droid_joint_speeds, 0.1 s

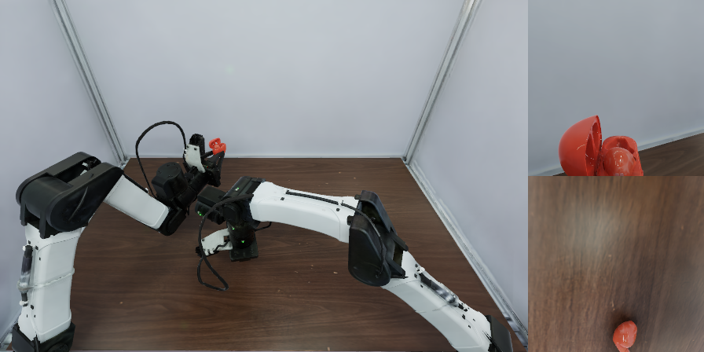R joints 63 148 139 -73 10 -38, 262 60 44, 22 4 -98, 96 18 22, 27. L joints -29 120 56 75 -1 -3, 485 137 200, 87 -45 17, -47 -88 5, 20. Camera -169 2 654, 77 0 -63, 0 -100 0

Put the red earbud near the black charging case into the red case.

[-0.02, 0.02, -0.11, 0.12, -0.01, 0.02, 0.71, 0.00, 0.00, 0.00, 0.01, 0.00, 0.00, 0.90]
